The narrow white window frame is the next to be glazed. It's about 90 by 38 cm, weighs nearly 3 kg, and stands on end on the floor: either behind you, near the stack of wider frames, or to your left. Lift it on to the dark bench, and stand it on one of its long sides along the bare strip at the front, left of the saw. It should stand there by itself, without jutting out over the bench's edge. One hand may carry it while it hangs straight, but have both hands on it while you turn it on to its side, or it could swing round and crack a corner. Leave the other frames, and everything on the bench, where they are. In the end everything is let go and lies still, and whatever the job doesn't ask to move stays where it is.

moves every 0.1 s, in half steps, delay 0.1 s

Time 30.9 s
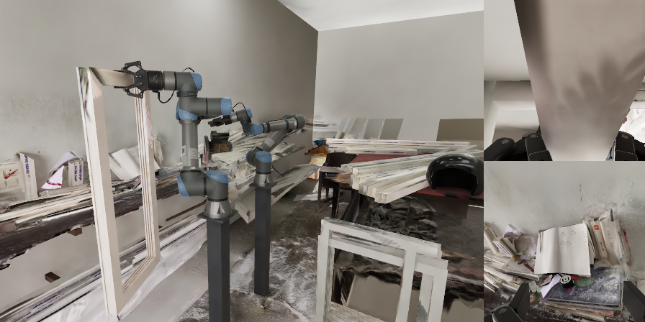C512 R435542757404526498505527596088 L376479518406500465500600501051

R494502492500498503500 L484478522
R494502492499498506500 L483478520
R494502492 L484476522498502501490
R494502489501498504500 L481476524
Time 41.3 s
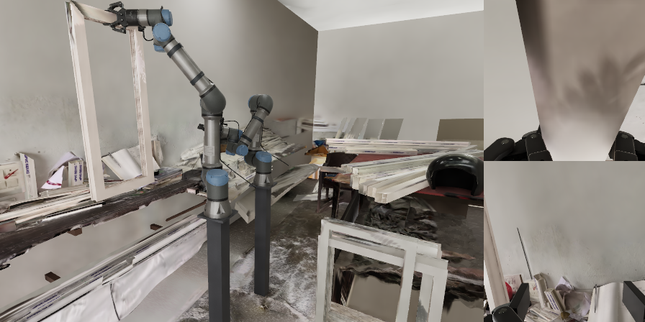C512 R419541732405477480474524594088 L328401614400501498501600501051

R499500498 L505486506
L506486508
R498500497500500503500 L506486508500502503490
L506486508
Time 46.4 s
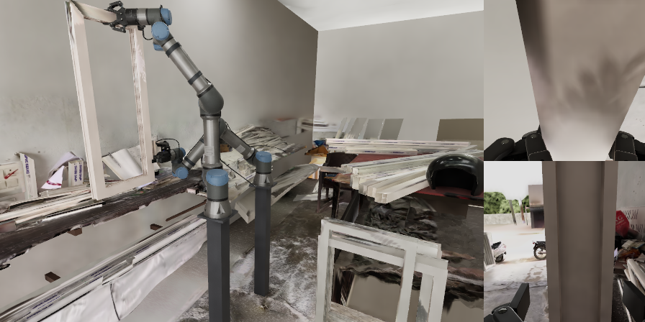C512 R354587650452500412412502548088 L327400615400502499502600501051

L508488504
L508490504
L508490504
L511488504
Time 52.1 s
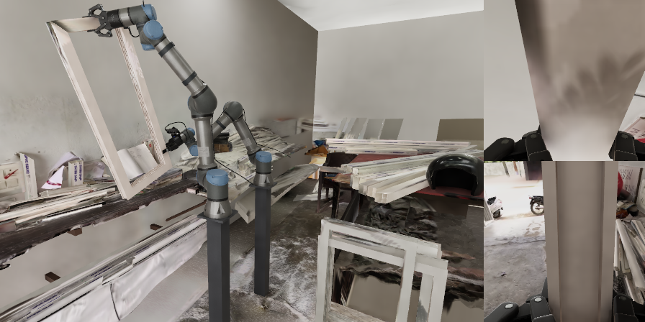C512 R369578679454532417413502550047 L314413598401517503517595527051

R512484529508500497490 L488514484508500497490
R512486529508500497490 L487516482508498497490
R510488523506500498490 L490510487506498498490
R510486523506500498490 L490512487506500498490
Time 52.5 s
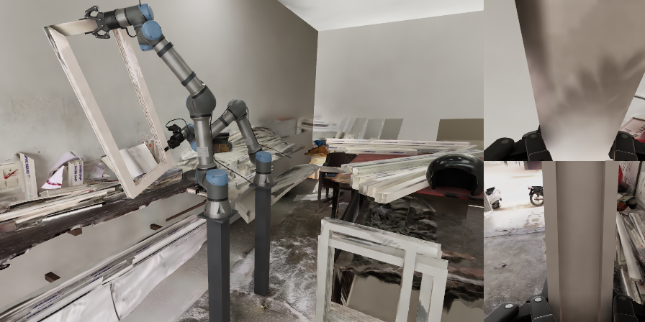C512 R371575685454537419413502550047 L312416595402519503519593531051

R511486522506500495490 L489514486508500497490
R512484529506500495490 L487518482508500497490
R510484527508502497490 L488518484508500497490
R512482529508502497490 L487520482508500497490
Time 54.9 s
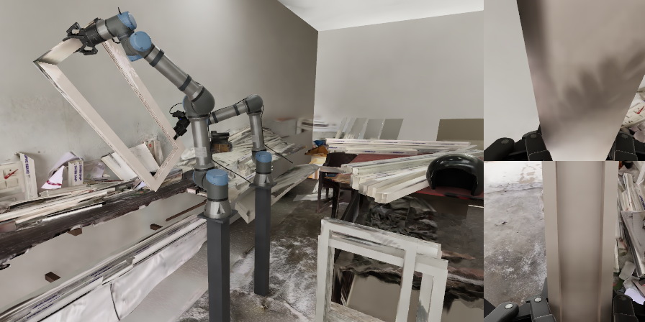C512 R381561707461562432414502551047 L300440582406532511532578554051

R503484518506500498490 L490528487506500498490
R504480519506500498490 L493524488506500498490
R503482518506500498490 L492524489506500498490
R505482516506500498490 L492524489506500498490
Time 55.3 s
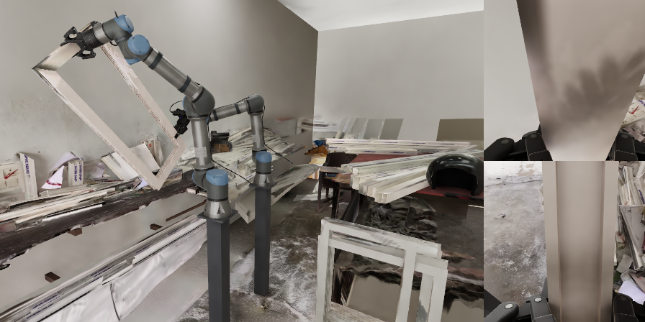C512 R382559710463566434414502551047 L299446580407533512534575557051

R505482516508500497490 L492526489508500497490
R504486512 L497516492
R501486512504500499490 L495516494503500498490
R501488512504500499490 L494520492503500498490
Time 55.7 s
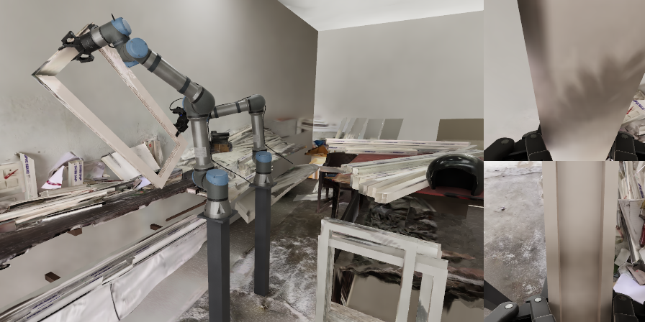C512 R382557712465569437414502551047 L297450579407535514536572559051

R502484516507500500490 L493528490505500496490
R502484516507500500490 L493528490506498498490
R502484516506502498490 L493528490506498498490
R504484515506500498490 L493526490506500498490
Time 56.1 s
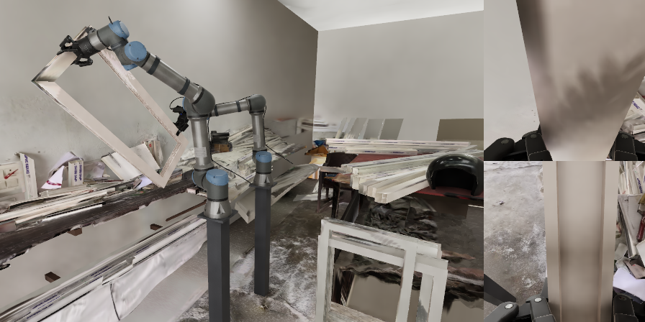C512 R383556715466572440414501551047 L296455577408536514537569562051

R503486510 L494520492
R501486512504500499490 L495520494506500498490
R501488512504502499490 L494526492
R502484513506502498490 L493530490506500498490
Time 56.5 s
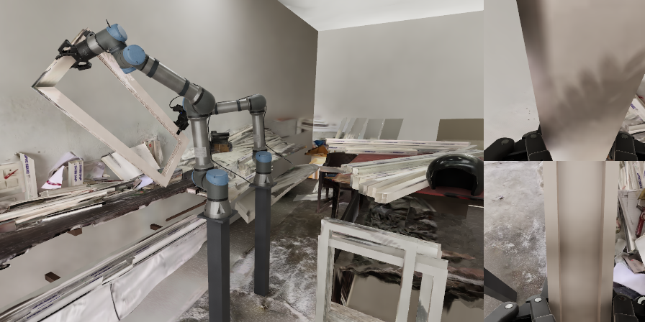C512 R384554717467574442414501551047 L295460576409537516538566565051

R502486513506500498490 L492528493506500498490
R501484512506500498490 L494526492506500498490
R501486512506500498490 L492530493505500496490
R502490509 L495522494503500498490
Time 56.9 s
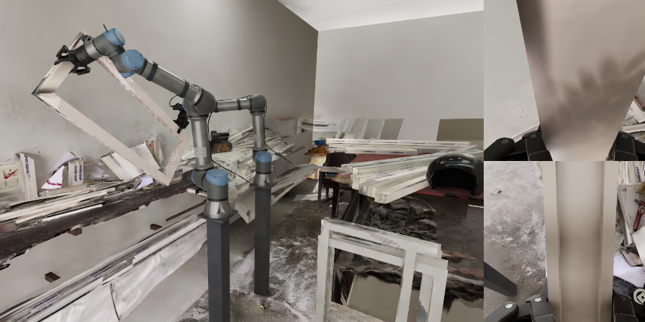C512 R384553719468577445414501551047 L293466574409539517540563567051

R500488510504500499490 L495520494503500498490
R500488510504500499490 L494526492506500498490
R500486510506500498490 L494530492506500498490
R500490510506500498490 L492532493506500498490
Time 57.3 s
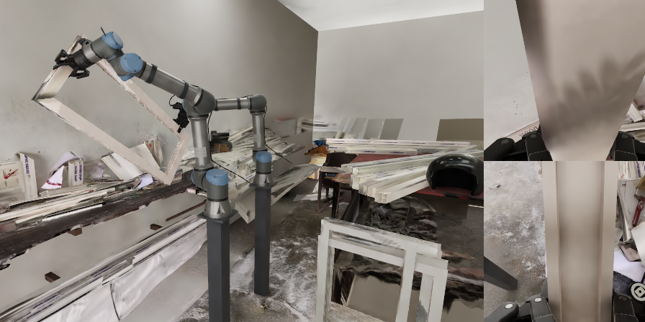C512 R385551721470579447414501551047 L292471574410540519541560568051

R500490510 L495528494506500498490
R499490508506500498490 L495526494506500498490
R499492506 L496522495
R498492507506500498490 L496522495503500498490
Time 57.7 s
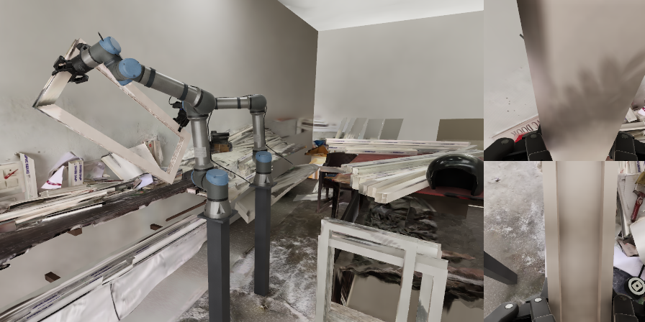C512 R385550722471582450414501551047 L291476573411541520542557571051

R499494506 L495526496503500498490
R499492508504500499490 L494528495506500498490
R500492507504500499490 L494532495506500498490
R499490508506500498490 L494530495506500498490
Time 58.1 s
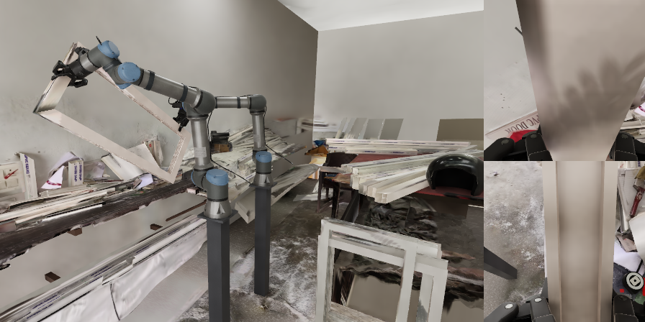C512 R385549724472583452414501551047 L290481572411541521543555572051

R499492506506500498490 L494532492505500496490
R496492505 L495524494
R498494504504500499490 L495526494503500498490
R498494507504500499490 L495528496504500499490
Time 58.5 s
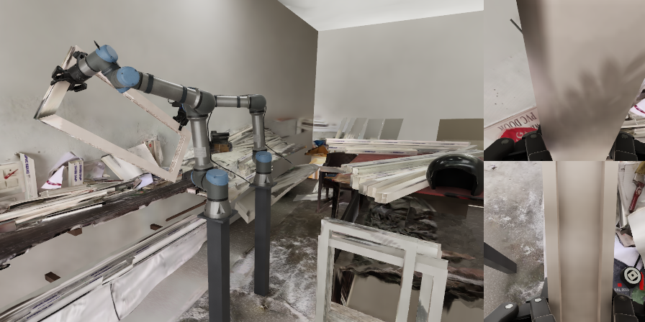C512 R386549725473585455414500551047 L290486571412543522544552573051

R498492507506500498490 L494530495506500498490
R496492505 L494532495506500498490
R498492504505500496490 L494530495
R499494506 L494534495506500498490
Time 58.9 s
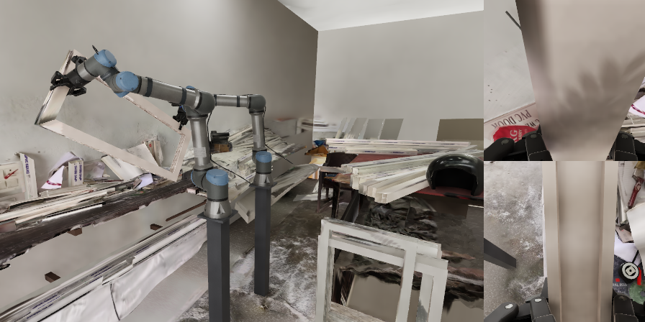C512 R386548726475587457414500551047 L289492570413543523544549575051

R498494504504500499490 L495524496
R498496504504500499490 L496526495505500496490
R496494505 L496528495
R498494504506500498490 L495534496505500496490
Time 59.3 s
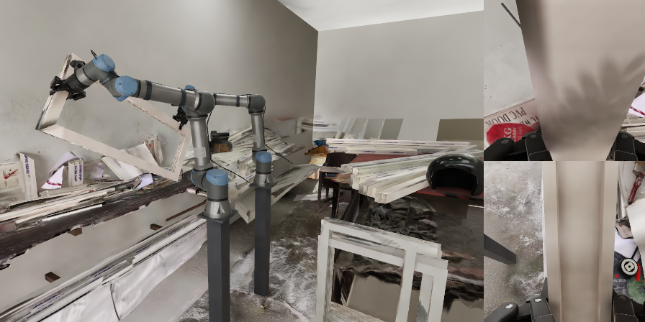C512 R386548727476588460414500552047 L288497570414544525545546576051

R496494505 L495534496506500498490
R498494504506500498490 L495530496506500498490
R497494502 L495532496506500498490
R497494502503500498490 L495526496
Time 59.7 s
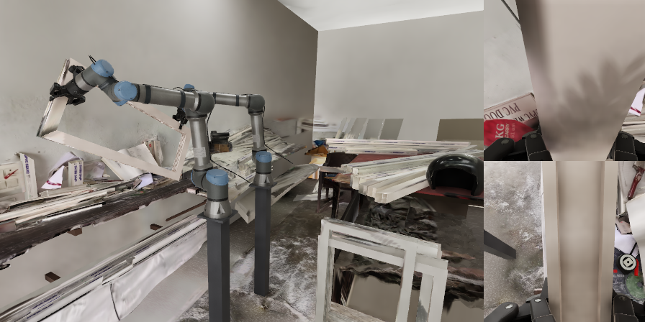C512 R386547728478590463414500552047 L287503569414545526546543578051

R497494502503500498490 L495526496504500499490
R497494502 L495528496504500499490
R497496502504500499490 L496532495505500496490
R497496502504500499490 L496532495505500496490
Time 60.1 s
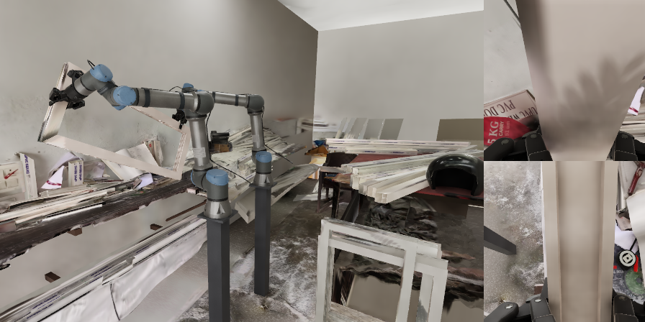C512 R386547728479591464414500552047 L286508569415545527546541579051

R495496504506500498490 L496532495505500496490
R495496504 L495534496506500498490
R497496502504500499490 L496526498
R497496502 L496526498504500499490
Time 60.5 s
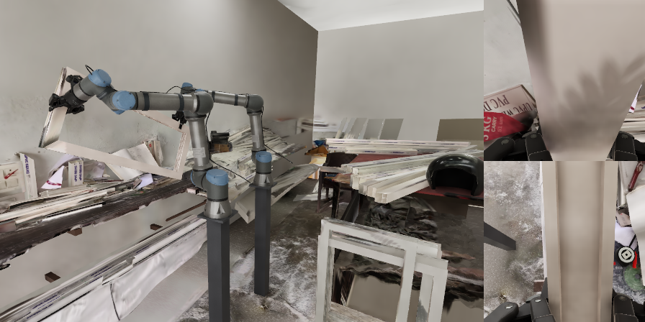C512 R386547729480592467414500552047 L286514569416546528547537580051

R497494502504500499490 L496528498503500498490
R496496501503500498490 L495534496505500496490
R497494502506500498490 L496534498
R497496502506500498490 L496534498506500498490
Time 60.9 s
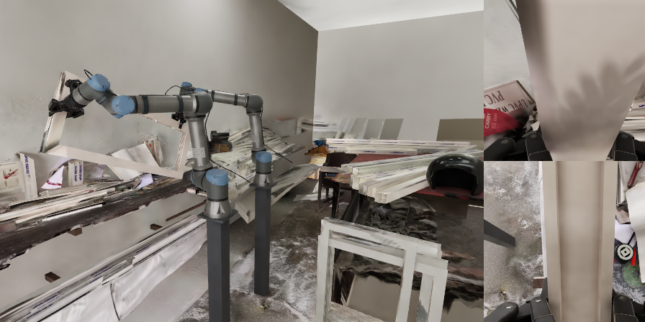C512 R386546729482593469414500552047 L285519568416546529547535581051

R498496501 L496532498
R497496500503500498490 L496524498504502499490
L497526500504502499490
R497498500506500498490 L497528500506500498490
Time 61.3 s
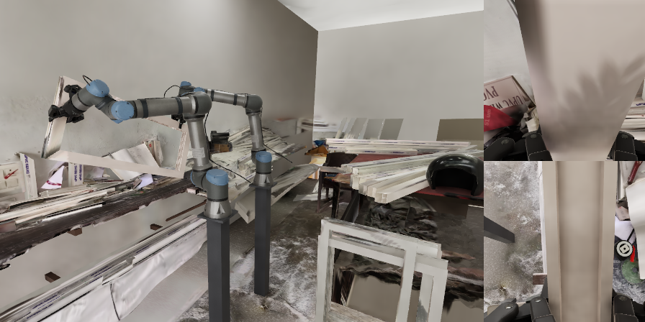C512 R385546729483594472414500552047 L285524568417546531548532581051

R497498502 L497534500505500496490
R496498501506500498490 L496532498505500496490
L497534500
R498498501505500496490 L496534501506500498490
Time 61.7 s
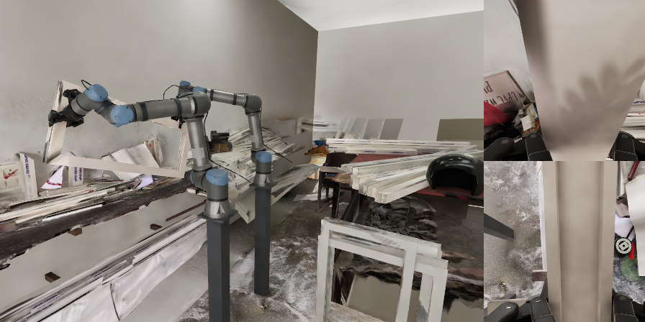C512 R385546730484595474414499552047 L284530568418547532548529583051

R498496501 L497526500
R497496500505500496490 L497524500
L497528500503500498490
R497500500506500498490 L497534500505500496490
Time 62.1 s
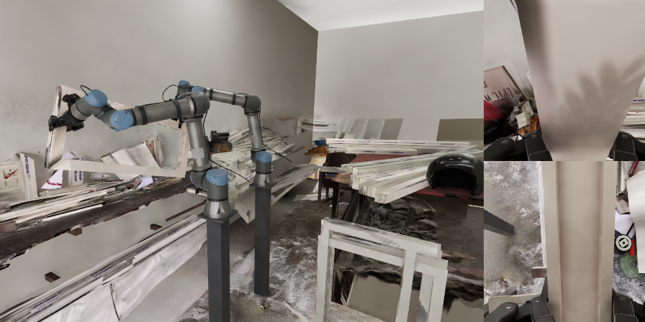C512 R385546730486596477414500552047 L284535567418547533549527583051

L497534500506500498490
R497498500506500498490 L496534501506502498490
R497498500505500496490 L496532501
L497526500503500498490
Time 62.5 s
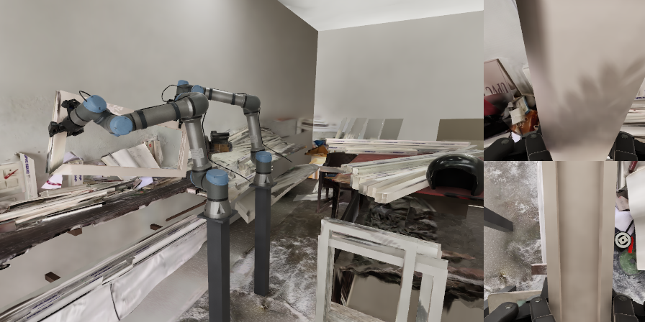C512 R385546730486597479414499552047 L284541567419548534549524584051

R497500500503498498490 L497526500503500498490
R496498498503500498490 L497528500505500496490
R496500498505500496490 L497534500
R497502500505500496490 L498534501506500498490
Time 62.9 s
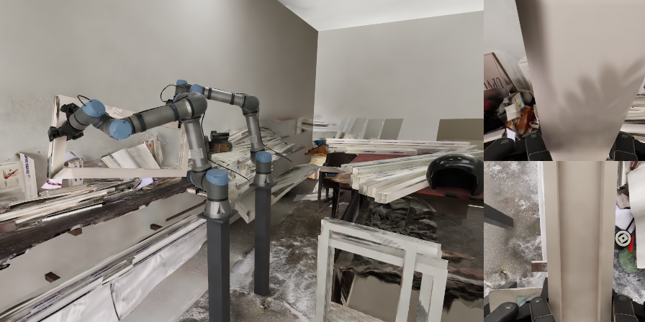C512 R384546730488597481414500551047 L283547567420549535550521584051

R497502500506500498490 L497532500
L496532501506500498490
R499500498505500496490 L498526501
R499500498 L498526501
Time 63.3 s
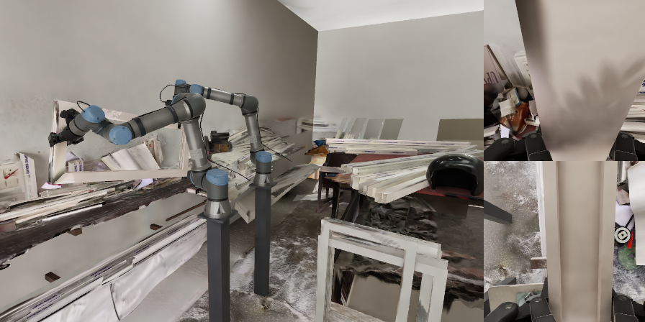C512 R384546730489598483414499551047 L283552567420548536550518585051

R497502500505500496490 L498530501504500499490
R498504497 L497534500506502498490
R496504498505500496490 L497534500506502498490
R498502497505500496490 L498532501505500496490
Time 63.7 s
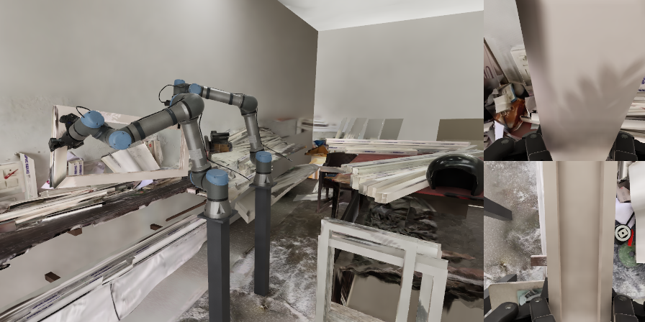C512 R383546729491598485414500551047 L283558567421548538550515585051

R497502500505500496490 L498534501
R499502498 L498526501503500498490
R497502500503500498490 L497528502
R496502498506500498490 L497528502504502499490
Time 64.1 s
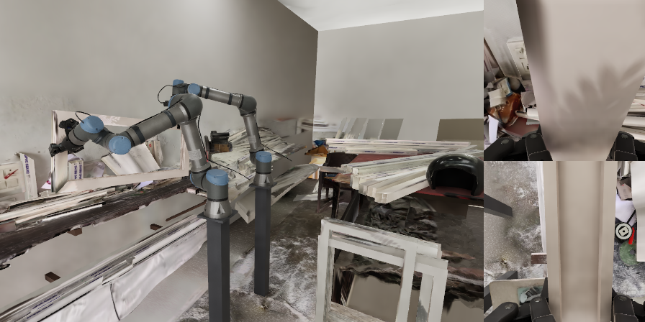C512 R383547729492599487414500551047 L282563567422549539550513585051

R496504498506500498490 L498534501506500498490
R498504497506500498490 L498534501
R498504497 L498534501505500496490
R498504497505500496490 L498534501
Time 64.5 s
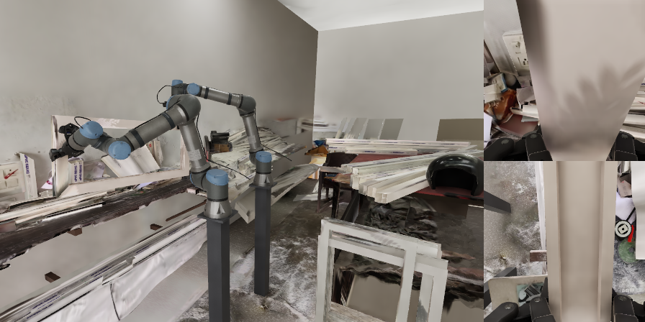C512 R383547729493599490414499551047 L282569567422549540550510586051

R496504498 L498526501
R497504500 L498528501504500499490
R498504497503500498490 L498528501
R498506497 L498534501506500498490
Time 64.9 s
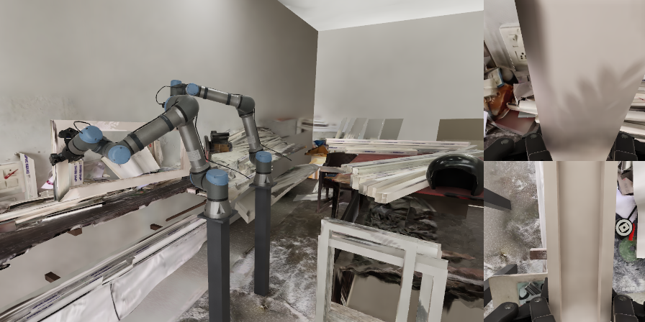C512 R382548728495600492414500551047 L282574567423549541551508586051

R498508497505500496490 L498534501
R498508497506500498490 L498532501505500496490
R496508498506500498490 L498534501
R498504497 L498526501503500498490
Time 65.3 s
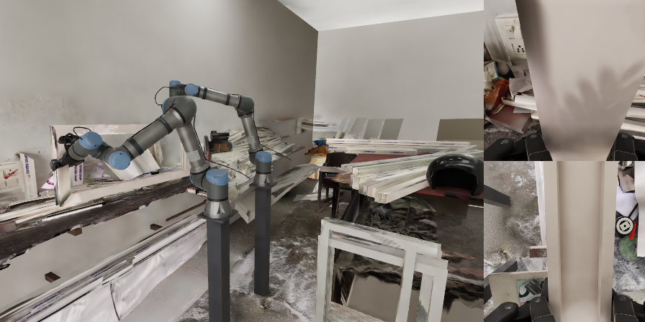C512 R382549728496600495414499551047 L282580567424549542550505586051

R496506498503500498490 L498528501504502499490
R498508497 L500528503
R496512498505500496490 L500534503504502499490
R498512497 L500534503
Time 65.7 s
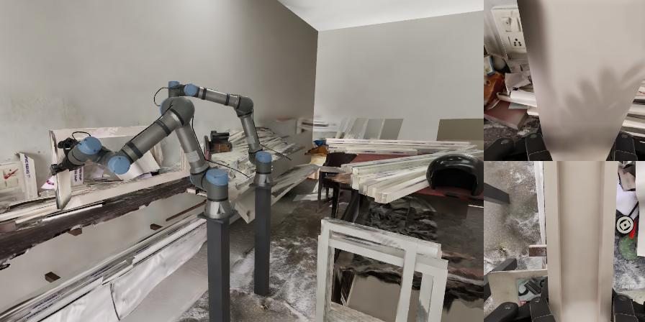C512 R381551727497600496414500551047 L282585568424549543551503586051

R498512497 L498532501503500498490
R498510497503500498490 L500530503
R498510497 L498526501503500498490
R499506498 L500518503
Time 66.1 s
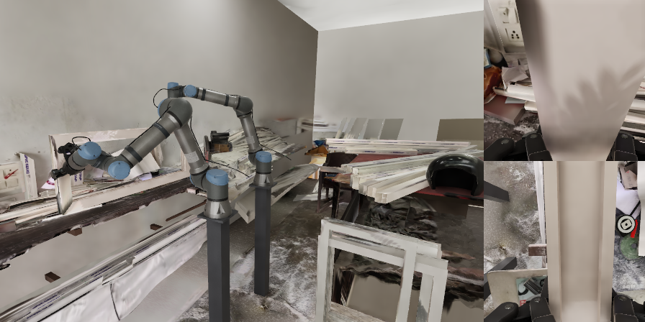C512 R380553727499600498414500551047 L282590567425549544551502586051

R499508498 L500516503
R500512500 L500516503
R500514500 L500520503
R500512500 L500516503
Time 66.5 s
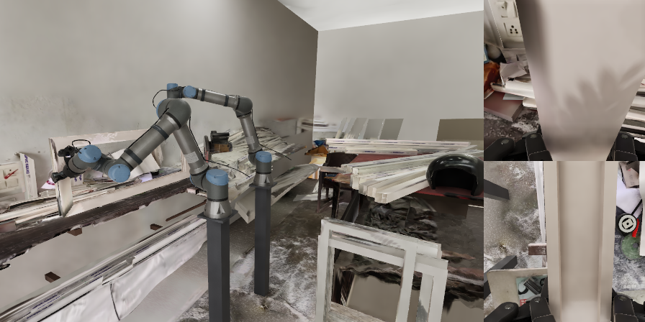C512 R380555727499600498414500551047 L282593567425550544551501586051

R500508500503500500490 L500516503
R499506498 L500514503503500500490
R499504498 L500514503
R500506500 L500512503
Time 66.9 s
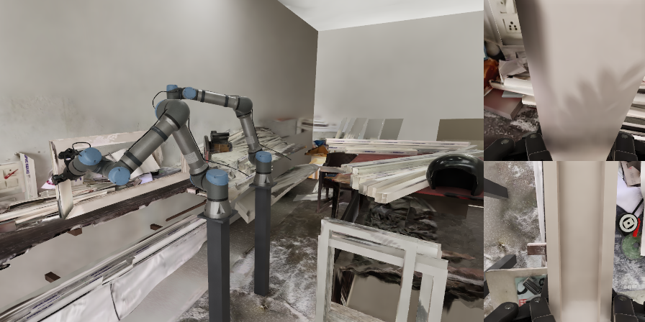C512 R380556727499600499414500551047 L281596568425549544551501586051

R502506499 L500512503
R502504499 L500510503
R502502499 L500510503
R502502499 L500508503
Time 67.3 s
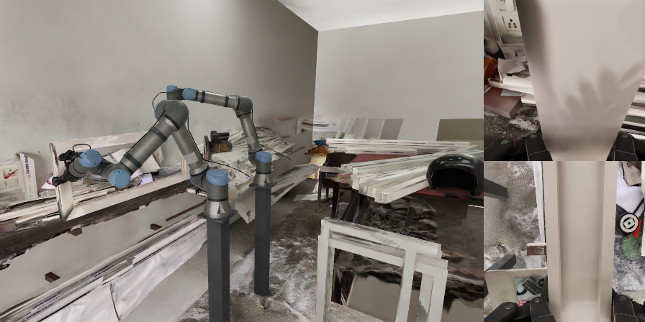C512 R380558727499600499414500551047 L281598568425549544551500586051

R502502499 L500508503
R502502499 L500506503
L500506503
R502500499 L500506503
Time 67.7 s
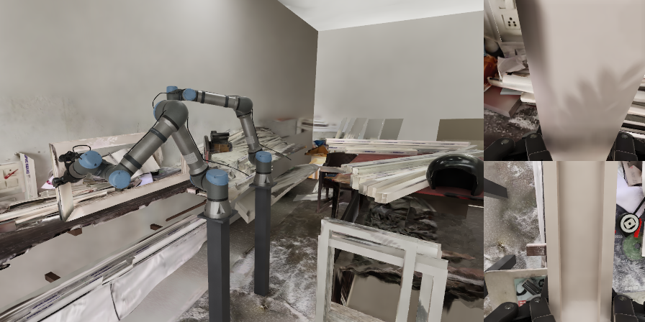C512 R380558727499600499414500551047 L281599568425549544551500586051

R500500500 L500508503
R500502500 L500508503
R500502500502500499490 L500508503
R500502500 L500506503502500499490
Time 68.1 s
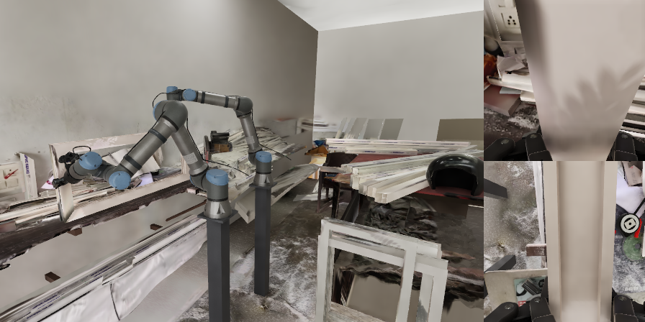C512 R380559727499600499414500551047 L281600568425549544551500586051

R502502499 L500506503
R500504500 L498506501
R500504500 L498506501
L500504503
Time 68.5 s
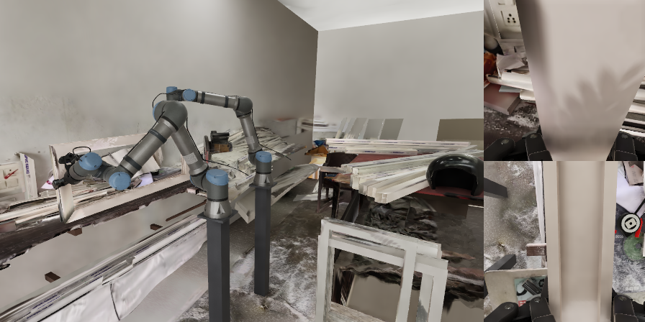C512 R380559726499600499414500551047 L281601568425549544550499586051

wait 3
R500504500 L500504503
R500508500 L498508501
R500510500 L500510500
R500508500 L500510500
